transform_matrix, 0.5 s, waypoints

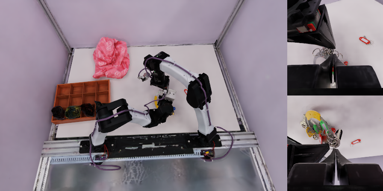R 293 -107 113, -8 -12 -99, 92 -40 -2, 3. L 264 -106 102, 94 -32 -15, -33 -94 -8, 2. Camera -177 47 947, 47 -2 -89, -5 -100 0
right matrix: 0.395 0.916 -0.075 0.293 0.908 -0.401 -0.121 -0.107 -0.141 -0.021 -0.990 0.113; gripper: 0.003
left matrix: 0.116 -0.331 0.936 0.264 -0.122 -0.940 -0.317 -0.106 0.986 -0.078 -0.150 0.102; gripper: 0.002

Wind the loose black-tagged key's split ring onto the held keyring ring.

right matrix: 0.397 0.915 -0.078 0.291 0.903 -0.404 -0.144 -0.111 -0.164 -0.013 -0.986 0.116; gripper: 0.000
left matrix: 0.116 -0.342 0.932 0.263 -0.127 -0.936 -0.328 -0.106 0.985 -0.080 -0.152 0.102; gripper: 0.000
